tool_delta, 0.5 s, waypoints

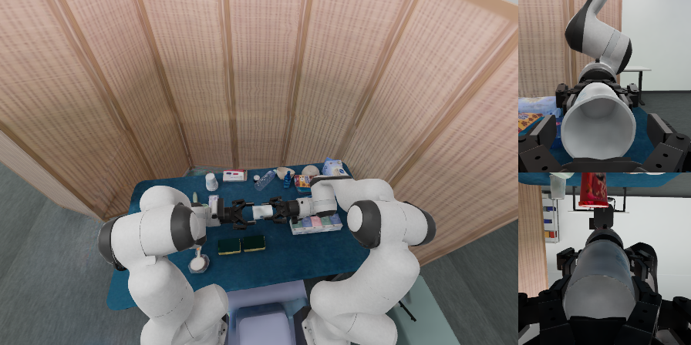R 54 914 506, -99 0 -13, 13 0 -99, 56. L 1 912 496, 99 -1 11, 11 -1 -99, 85. Camera 1148, 2 78 63, 100 -3 0

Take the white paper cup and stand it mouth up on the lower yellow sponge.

R500500500500500500500 L493495516502499500500
